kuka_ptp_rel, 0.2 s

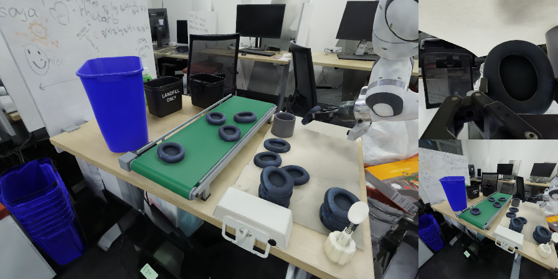R joints 6 54 -46 -114 138 111 -132, 640 -337 86, 90 10 -42, -8 100 5, 76. Camera 180 481 465, 72 -45 -53, -53 -85 0

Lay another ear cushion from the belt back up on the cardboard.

PTP_REL {A1 -0.38, A2 0.72, A3 0.47, A4 0.49, A5 0.39, A6 -0.13, A7 -0.16}
GRIP(55.4)
